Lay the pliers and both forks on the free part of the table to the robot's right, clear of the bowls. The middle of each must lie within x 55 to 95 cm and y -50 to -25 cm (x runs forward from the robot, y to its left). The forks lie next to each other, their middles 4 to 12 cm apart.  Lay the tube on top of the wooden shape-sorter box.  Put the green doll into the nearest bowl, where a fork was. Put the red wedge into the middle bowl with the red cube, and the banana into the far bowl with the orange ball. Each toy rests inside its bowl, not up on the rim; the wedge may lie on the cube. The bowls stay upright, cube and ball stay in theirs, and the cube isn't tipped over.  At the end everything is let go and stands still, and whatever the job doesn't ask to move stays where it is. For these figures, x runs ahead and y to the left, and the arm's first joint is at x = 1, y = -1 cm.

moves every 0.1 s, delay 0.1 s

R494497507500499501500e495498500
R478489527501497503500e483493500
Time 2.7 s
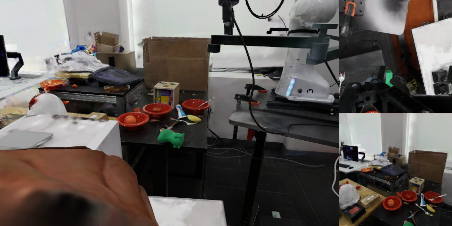C523 R556520471506596474466477409088e667420482

R456477561504494506500e464487501
R436466604507491508500e443481506
R445473589505492506500e447483507
R444473617507491505500e434482516
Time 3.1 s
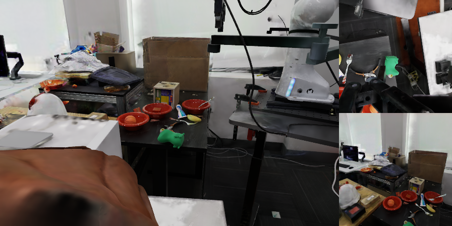C523 R546514487500598478471479406088e662419482

R452475647510490503500e426484526
R464480620509492502500e441488524
R475481642510492500500e439492532
R491484649512492498500e442496537
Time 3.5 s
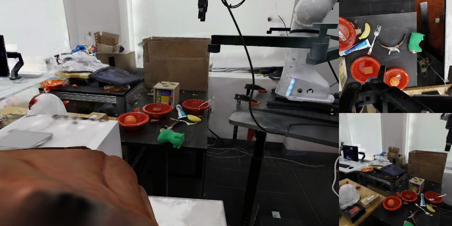C523 R535507524496599487478486403088e646415486

R496487614510493497500e456498530
R505488608509494496500e462500531
R506491579507495496500e471501525
R504492551505496497500e481501517
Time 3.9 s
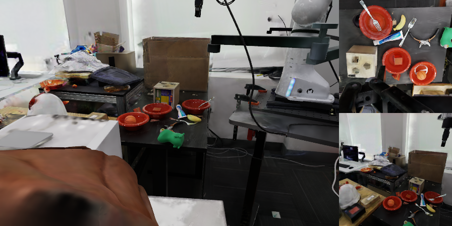C523 R535504560497600497482496402088e635414493

R501493528502497497500
R499494512501497498500
R499493506501497498500
R500494504501498498500
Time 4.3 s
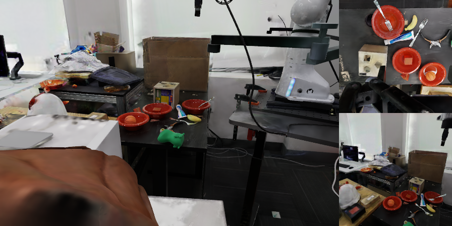C523 R536504568499600499483499401088e631414497

R500494504
R500495503
R499497502
hold
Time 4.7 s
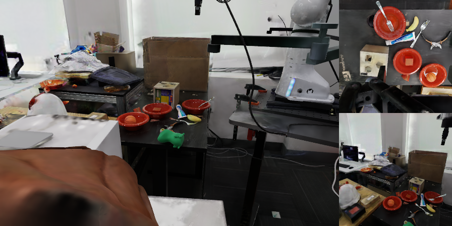C523 R536502569500600500485500401088e631414497

hold
hold
hold
hold
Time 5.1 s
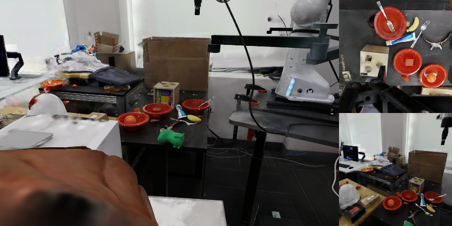C523 R536502570500600500485500401088e630414497

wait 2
R500508498500501500465
R500517496501503500465
R497529495501505499467
R494539496502507499477
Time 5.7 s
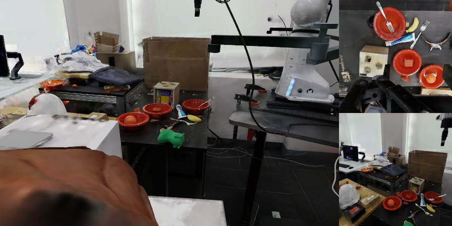C523 R536504569501600499485500401071e630414498

R491545496503509500487
R491548495503509500500
R493548494504510500500
R495547493504510500500
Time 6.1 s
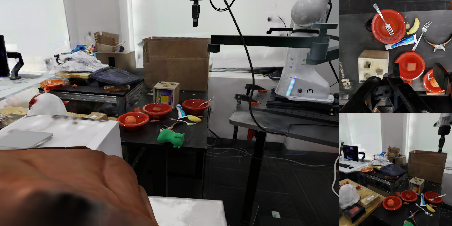C523 R534515568504600500479501402053e626415500

R496546492504510501500
R496546491504510501500
R497546491504510501500
R498546490504510501500
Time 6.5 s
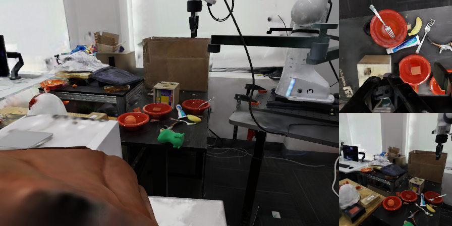C523 R533528566506600502472504404053e622416503

R498546490503510501500
R498546490503510501500
R498545491503510501500
R497545491504510501500
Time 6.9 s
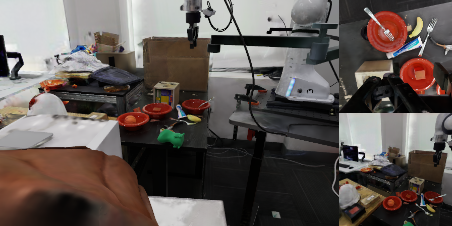C523 R532541563507600504466506406053e617417506

R497546490504510501500
R497546489504510501500
R498546489503510501500
R498546489503511501500
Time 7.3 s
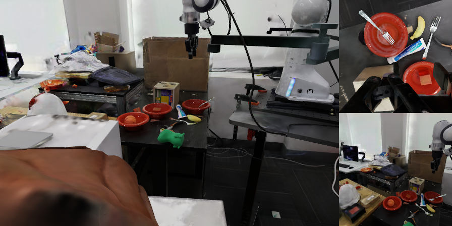C523 R531554561509599506459510409053e610420509

R498545490503511502500
R498545490503510502500
R499545490503510502500
R499545490503510501500
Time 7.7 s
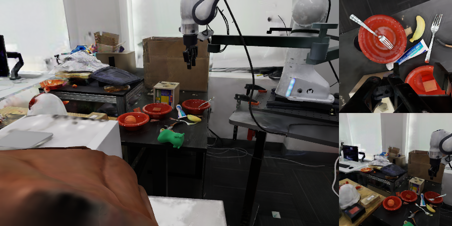C523 R530566558511599508452512413053e603424513

R499545490503510501500
R498545491503510502500
R497545491504510502500
R497545492504511502500
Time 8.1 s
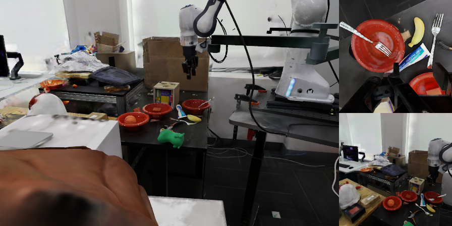C523 R531579554513599509446515417053e595429516

R496545492504511502500
R496545492503510502500
R496545493503510502500
R496545493503510502500
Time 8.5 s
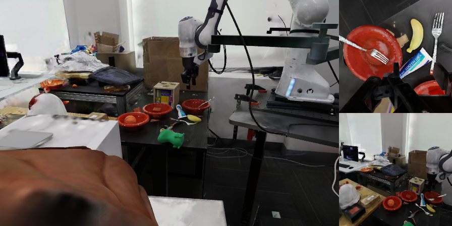C523 R531592551514598511440518422053e586435517

R497545493504510502500
R497543493504509502500
R497533495503508502500
R498528497503507502500
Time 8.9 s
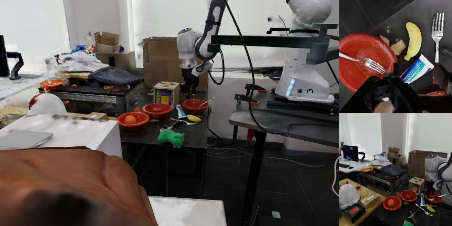C523 R531604548516598513435520427053e578443516

R498523499502506502500
R499520500502506503500
R500518499502505503500
R500514499502505503500
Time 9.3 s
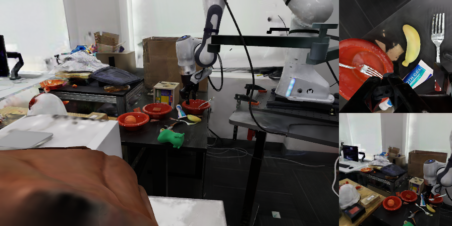C523 R531611547517598514433522429053e573449515

R501511499501504503500
R502509499501504503500
R503509500501503503500
R504509500501503503500
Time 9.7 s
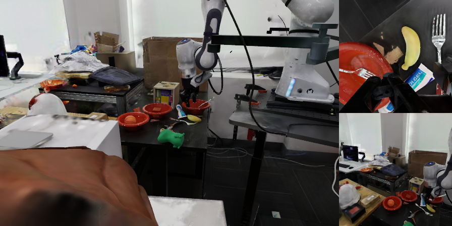C523 R532615547517598514432522430053e571451514

R505509499501503503500
R504507499501503503500
R502505499500503502500
R501502499500503502500
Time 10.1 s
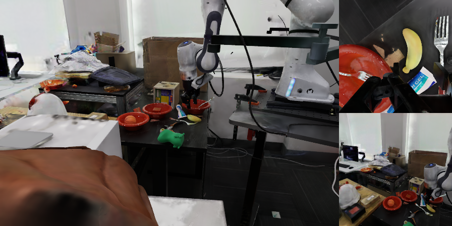C523 R533617547517597515432522430053e570453514

R500500500500503503500
R500500500500503503500
R501500499500503503500
R502500499500503502500
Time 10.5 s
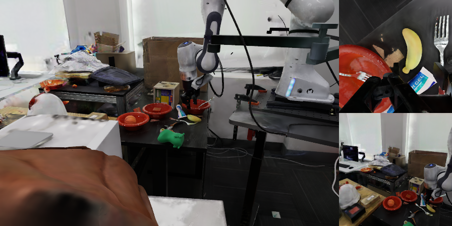C523 R532617547516598515432522430053e570453514

R503500499
R503500499
R503499499
R502499499
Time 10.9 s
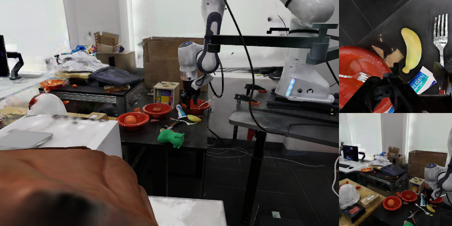C523 R533618547515598514430521432053e570454514

hold
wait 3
R498513502
R496528503
R495529504
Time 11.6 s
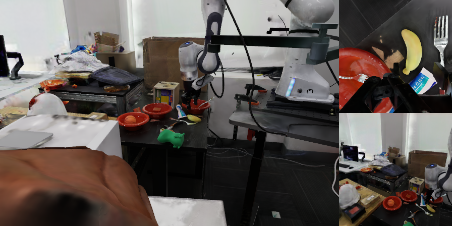C523 R533618547515598514430521432053e569454514

R496537506
R496539507
R496533507
R496532507
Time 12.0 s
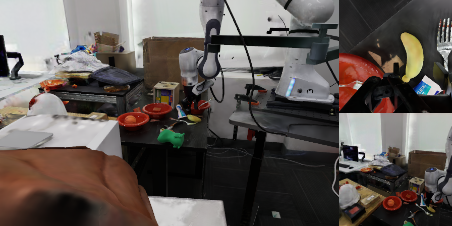C523 R534626547516598514430521432053e566460516

R496528507
R496526506
R496520505
R496518505
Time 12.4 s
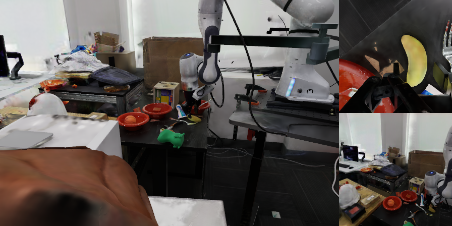C523 R535632548516598514430521432053e564466516

R496516505
R496516505
R496514504
R498509503
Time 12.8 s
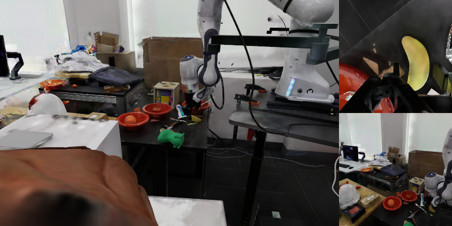C523 R535635548516598514430521431053e563468517

R500504501
R499503501
R499502501
R500503500
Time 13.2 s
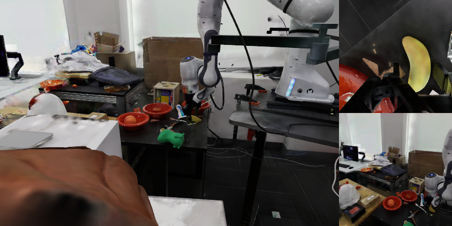C523 R535636549515598514430521432053e563469517

R500503500
R500503500
R500503500
R500503500
R500503500
R499502500
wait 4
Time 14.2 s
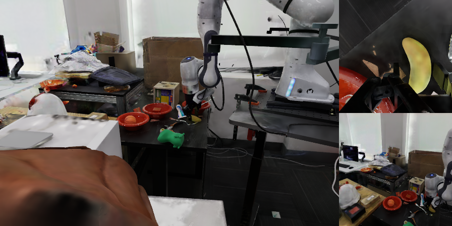C523 R535636548515598514429521432053e563470517

hold
hold
hold
hold
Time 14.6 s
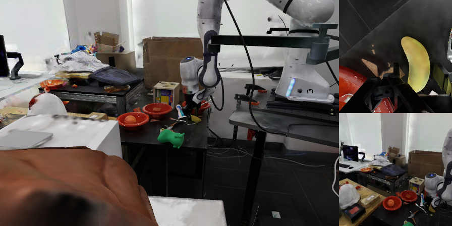C523 R535636549515598514429521432053e562470516

hold
hold
R501500500500499500460
R501500500500499500460
R501500500500499500460
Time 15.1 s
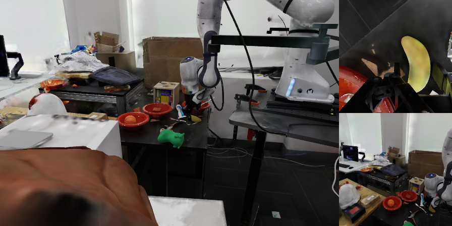C523 R535636549515598514430521432046e562470516

R500500500500500500460
R500500500500500500469
R500500499500500500473
R500500499500500500473
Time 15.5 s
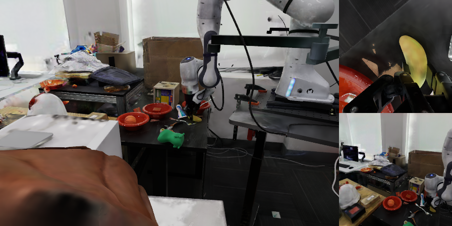C523 R535636549515598514430521432027e562470516

R500500499500500500473
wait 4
R504492493
R508484487
R510475486
R510467487
R504459491500500500490
R499455494
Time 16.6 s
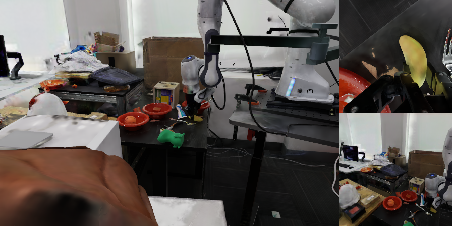C523 R536633546515598515431521431027e563467514

R488459494499496500490
R479465493499493499490
R470471491498489498490
R464475489498487498490
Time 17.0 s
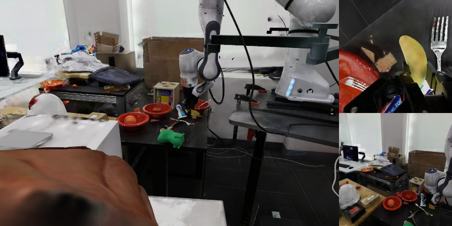C523 R530625545512598515434520428027e565460512

R472481493499490498490
R470483495499490498490
R468483496499488498490
R475485497499491498490
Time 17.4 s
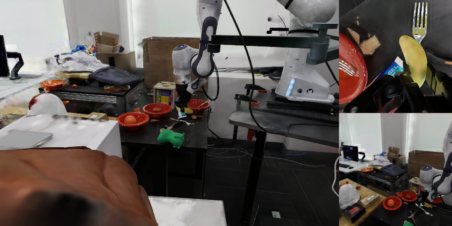C523 R520621541510598516442519421027e566458511

R472484496499489498490
R470484495499488498490
R465484493500486498490
R461484493500485499490
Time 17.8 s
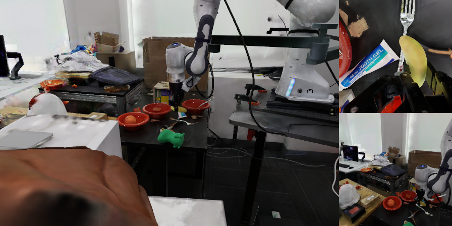C523 R511618538508598516451518415027e566459510

R459487492500484499490
R458490493500483498490
R458494494501483498490
R457497494501483498490
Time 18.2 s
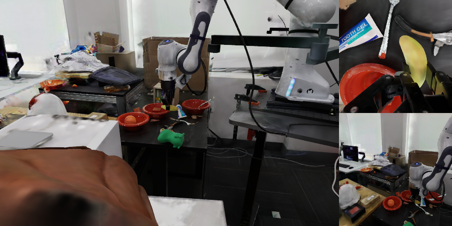C523 R499614534505599516465517408027e565459510

R457499495501483499490
R457500495501484499490
R456501495502484499490
R456500496502484498490
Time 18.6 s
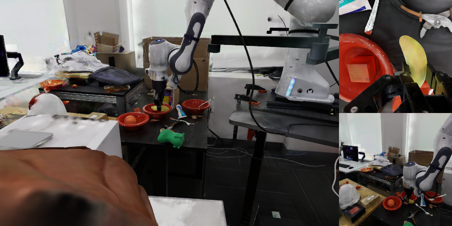C523 R487613529502599516480517403027e563463509

R456500496502483498490
R455500495503483499490
R456500495503483499490
R456500496503484499490
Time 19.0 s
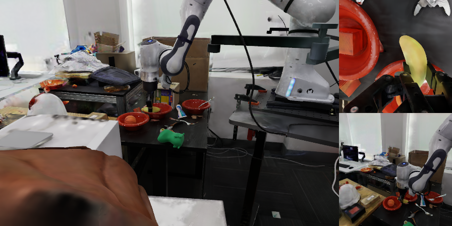C523 R475613524499599517497517401027e561469508

R457501496503484499490
R459501497504485499490
R467501501504489499490
R472504502504490499490
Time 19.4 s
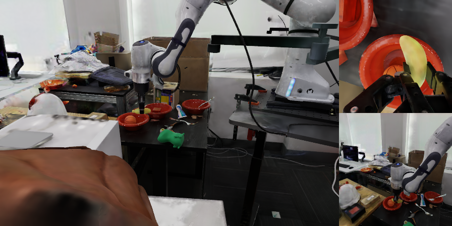C523 R464614520497598517512518402027e558476507

R476506503503492499490
R479506504503492499490
R483505506503494499490
R489505508503496499490
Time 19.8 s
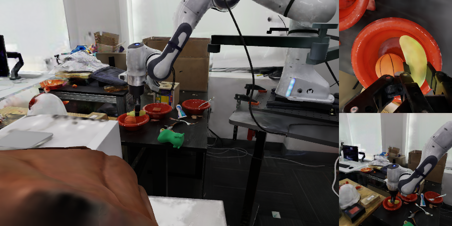C523 R459616517495598518521518404027e557481506

R494504509503498499490
R498504509
R500504510
R500503509
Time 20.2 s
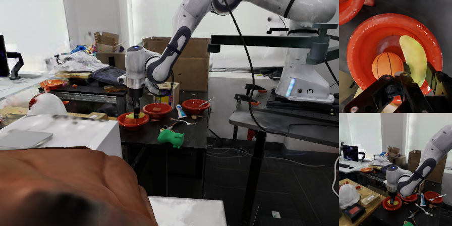C523 R458619517495598518523519404027e556485506

R499501510
R497499510
R496497510
R495495510
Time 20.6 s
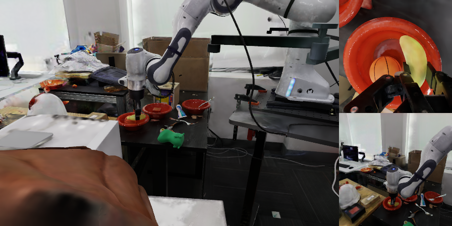C523 R459621517496598518523518405027e556485506

R495495510
R495495510
R496496510
R498497508
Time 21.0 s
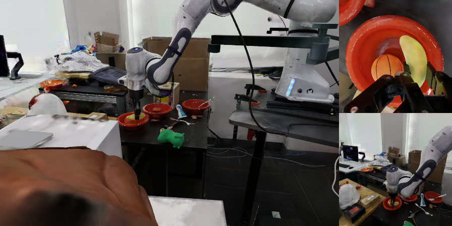C523 R458620518495598519525520405027e556486506

R500499506
R501500503
hold
R501501498
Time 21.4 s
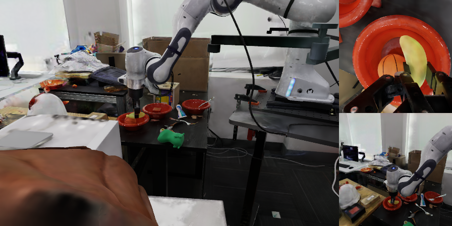C523 R458620520495598521524521405027e556486506

R500501497
R500500497
R500500498
hold
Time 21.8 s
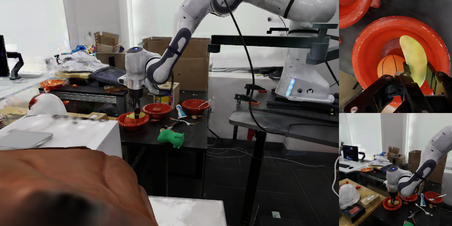C523 R458620520496598521523521405027e556486506

hold
hold
R496506499
R491513499
R491513499
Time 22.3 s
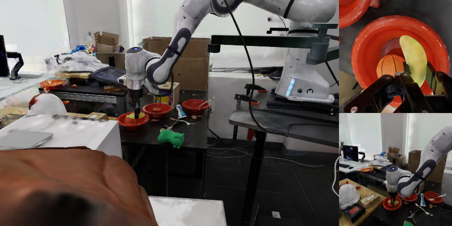C523 R458620519496598520523521405027e556487506

R493516499
R495517499
R496513500
R495509501
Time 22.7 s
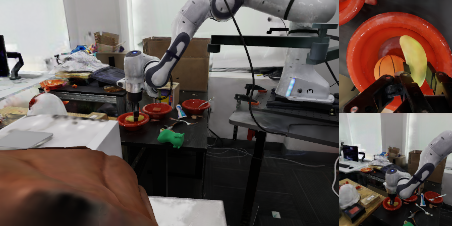C523 R457624519496598520522521405027e556491506

R494506502
R494505503
R495507502
R497509500
